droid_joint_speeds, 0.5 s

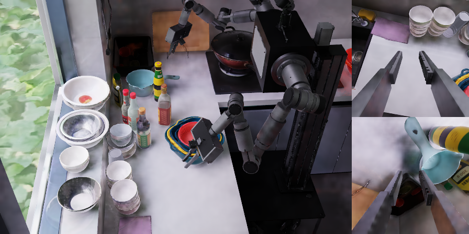R joints 142 -49 -103 -92 46 117 -127, 528 -471 231, 30 -3 -95, 64 75 17, 27. L joints -110 -85 112 -143 6 129 -30, 516 412 296, 57 7 -82, 21 -98 6, 27. Torso joints 621. Base. Camera 624 1562 1569, -4 -74 -67, -100 6 0

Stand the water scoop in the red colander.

[-0.05, -0.11, 0.05, 0.21, -0.16, -0.23, -0.08, 0.71, 0.00, 0.00, 0.00, 0.00, 0.00, 0.00, 0.00, 0.70, 0.000, 0.000, 0.000, 0.000]
